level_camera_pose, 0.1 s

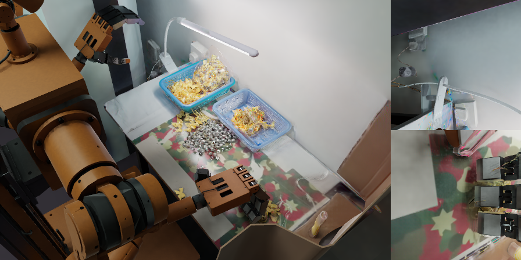R 124 1030 556, 2 100 -10, -88 6 46, 39, tips -132 -55 129, -137 -97 128, -116 -126 127, -94 -152 115. L -291 885 1194, 46 82 35, 1 -39 92, 121, tips -131 38 143, -217 178 106, -192 209 104, -161 232 94. Camera 1049, 0 76 65, 100 0 0
R531758389502600490412506546039t500500500i500500500m500500500r500500500 L427721548546582535501461592121t500500500i500500500m500500500r500500500

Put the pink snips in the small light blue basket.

R531758389501600490411506546039m501501499r501501500 L427722549546582535501461592121r501499501
